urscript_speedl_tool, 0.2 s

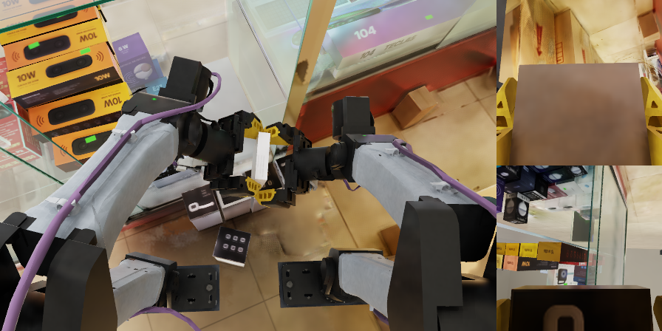R 36 605 208, -85 51 11, -7 10 -99, 92. L 25 569 207, 72 70 0, 9 -9 99, 80. Camera 1156, 2 94 33, 100 -2 0

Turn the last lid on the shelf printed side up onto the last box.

speedl(in_tool([0.000, 0.003, -0.001, 0.00, 0.00, 0.00]), a=5) # right
rq_move(0) # right
speedl(in_tool([0.000, 0.000, 0.000, 0.00, 0.00, 0.00]), a=5) # left
rq_move(84) # left
